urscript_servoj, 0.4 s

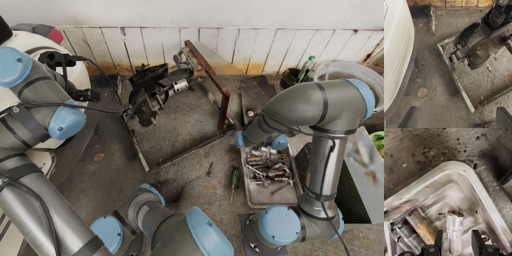R joints -87 -124 -128 -20 89 -52, 460 -393 74, 0 0 -100, 81 -58 0, 36. L joints -46 -53 -109 -85 72 42, 377 335 630, 51 1 -86, -3 -100 -3, 88. Camera -116 3 1162, 56 -3 -83, -6 -100 -1
servoj([-1.5202, -2.1630, -2.2286, -0.3495, 1.5595, -0.9019]) # right
rq_move(151) # right
servoj([-0.8064, -0.9294, -1.9027, -1.4765, 1.2487, 0.7245]) # left
rq_move(0) # left

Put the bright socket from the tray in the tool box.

servoj([-1.5239, -2.2826, -2.2198, -0.2384, 1.5614, -0.9054]) # right
rq_move(149) # right
